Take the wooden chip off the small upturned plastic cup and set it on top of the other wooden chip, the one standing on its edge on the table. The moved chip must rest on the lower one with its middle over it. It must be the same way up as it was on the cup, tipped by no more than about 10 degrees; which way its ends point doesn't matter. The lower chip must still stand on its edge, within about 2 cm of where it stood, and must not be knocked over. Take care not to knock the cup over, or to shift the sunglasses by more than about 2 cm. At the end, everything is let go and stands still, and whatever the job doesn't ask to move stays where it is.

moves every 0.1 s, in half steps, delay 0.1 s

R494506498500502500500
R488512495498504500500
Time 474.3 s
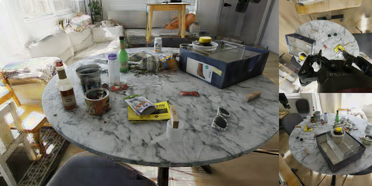C530 R560512361503598521430517430087e662424292

R459536484496516502500
R431560473494528504500
R398586462490542506494
R376604457486554507494
R364616458482564509487
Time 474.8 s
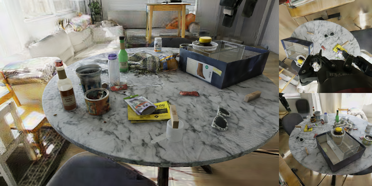C530 R552521356504598519421514440083e655422296

R356622458480570509491
R362628462478572509484
R370632465478572509490
R393628477482566509483
R413624484484560507490
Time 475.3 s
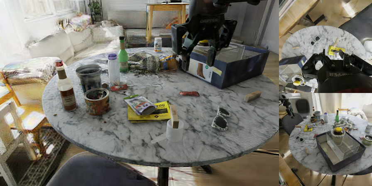C530 R531544347503600507403504477061e631421313

R440600493488548505490
R458578498492536504500
R470546503496524502500
R480524507500514502500
R484506509502508502500
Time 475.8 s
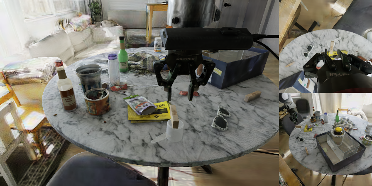C530 R523562344501600499400501502049e617427327

R488498509
R490496508
R490496508
R492498508
R492498508
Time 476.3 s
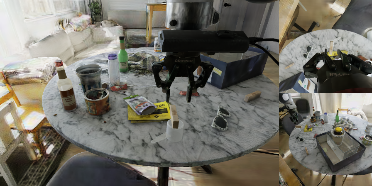C530 R522562344500600499400500503049e616427328

R492498506
R494500504
R496502502
hold
hold
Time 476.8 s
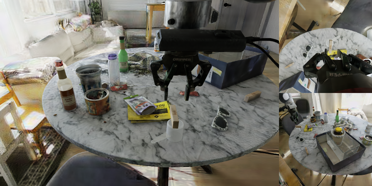C530 R521562346500600500400500505049e616427328

hold
hold
hold
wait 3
R500520500
R500538500
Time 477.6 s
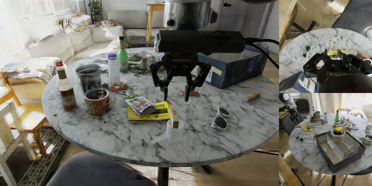C530 R521562345500600500400500505049e615428329

R500552500
R500556498498502500500
R500548498
R500538498
R500528498
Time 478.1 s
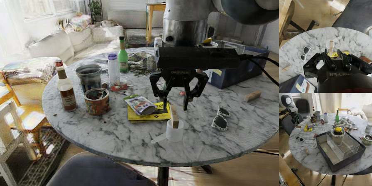C530 R521570346500600500400500505049e611430332

R498522498
R498520498
R498520498
R498516500
R498512500500500500487
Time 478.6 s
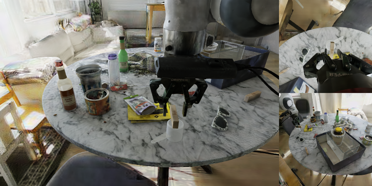C530 R521575345500600500400500505049e609432334

R498506500500500500487
R498502500500500500484
R498500500500500502494
R498500500500500500489
R498502500500500500494
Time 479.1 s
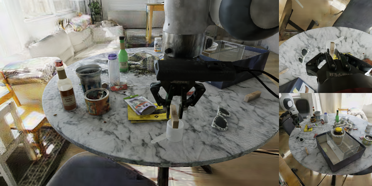C530 R521576346500600500400500505030e608433334

R500502500500500500489
R500500500500500500494
R500500500500500500477
R500500500500500500481
R500500500500500500484
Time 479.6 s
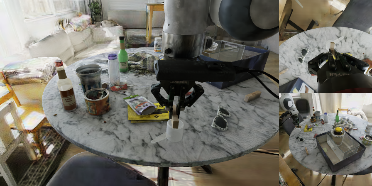C530 R521576346500600500400500505015e608433334

R500500500500500500485
R500500500500500500485
hold
R500492500
R500484500
R516452509
R535422517
R584424540498506498490
R633436562500510498490
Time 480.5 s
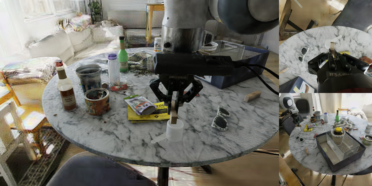C530 R520572348499600500400499507015e611431333

R671460577500520496490
R690478580500530496490
R689484578500544498490
R683486576502552502490
R679486574502560502490
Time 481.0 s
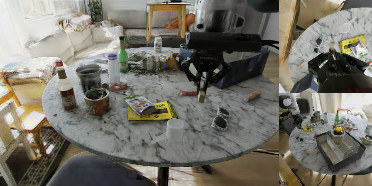C530 R546567364501600499404502527015e625424326

R675486575502566502490
R673486575502570502490
R669488573504572502490
R665490569504570502490
R659492567502566502490
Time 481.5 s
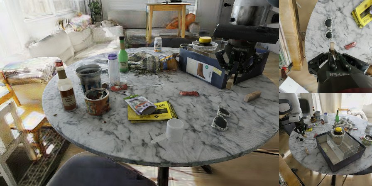C530 R577566381501600499423502564015e635421320

R643500558502558504490
R624510549502550504490
R589522530502536502490
R561532513500524502490
R532530501500512500490
